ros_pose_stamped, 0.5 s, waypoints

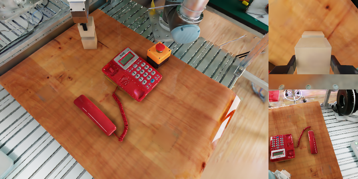R 367 -226 128, 0 0 -100, -74 -67 0, 60. Camera 731 300 653, -40 -28 -87, -62 78 3
pose: {position: {x: 0.3671, y: -0.2256, z: 0.1285}, orientation: {x: -0.913, y: 0.407, z: -0.001, w: 0.001}}
gripper: {position: 0.0595}

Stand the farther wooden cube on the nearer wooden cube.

pose: {position: {x: 0.3675, y: -0.2260, z: 0.1136}, orientation: {x: -0.913, y: 0.408, z: -0.001, w: 0.001}}
gripper: {position: 0.0451}
